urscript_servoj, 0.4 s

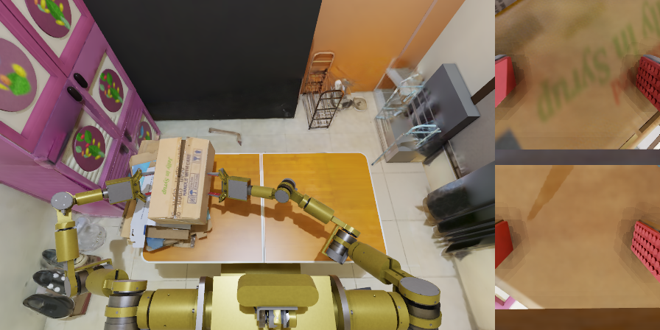R joints -58 106 -147 65 -128 27 103, 481 247 236, 27 92 -29, -78 2 -63, 83. L joints -95 -41 73 -92 -109 84 -65, 480 474 252, 40 -82 -41, 73 0 69, 83. Camera 54 49 1323, 43 2 -90, 0 -100 -2
servoj([-1.0182, 1.8579, -2.5573, 1.1289, -2.2299, 0.4786, 1.7918]) # right
rq_move(0) # right
servoj([-1.6635, -0.7173, 1.2796, -1.6103, -1.8965, 1.4710, -1.1316]) # left
rq_move(0) # left

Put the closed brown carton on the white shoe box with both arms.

servoj([-1.0145, 1.9123, -2.5922, 1.0555, -2.2419, 0.4257, 1.7955]) # right
servoj([-1.6933, -0.6944, 1.2775, -1.5091, -1.9203, 1.5385, -1.0594]) # left
